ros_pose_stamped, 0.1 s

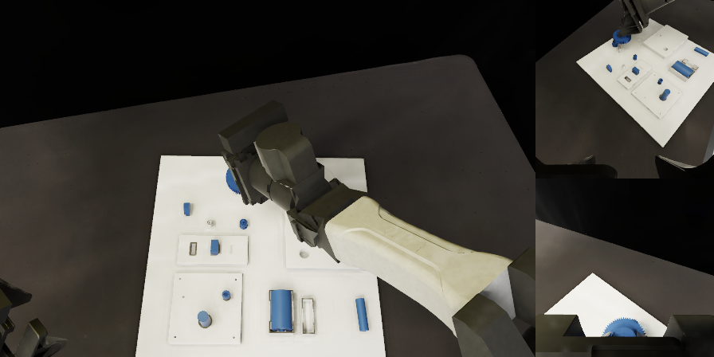R 485 -46 85, 78 34 -52, 39 -92 0, 29. L 298 252 170, 38 -62 -69, -86 -52 0, 74. Camera 141 20 744, 44 -14 -89, -25 -97 3
right_pose: {position: {x: 0.4850, y: -0.0464, z: 0.0854}, orientation: {x: -0.855, y: -0.175, z: -0.478, w: 0.100}}
right_gripper: {position: 0.0295}
left_pose: {position: {x: 0.2982, y: 0.2522, z: 0.1696}, orientation: {x: 0.800, y: -0.450, z: 0.345, w: 0.196}}
left_gripper: {position: 0.0740}

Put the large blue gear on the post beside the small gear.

right_pose: {position: {x: 0.4838, y: -0.0320, z: 0.0782}, orientation: {x: -0.858, y: -0.184, z: -0.468, w: 0.100}}
right_gripper: {position: 0.0000}
left_pose: {position: {x: 0.2983, y: 0.2522, z: 0.1698}, orientation: {x: 0.800, y: -0.450, z: 0.345, w: 0.196}}
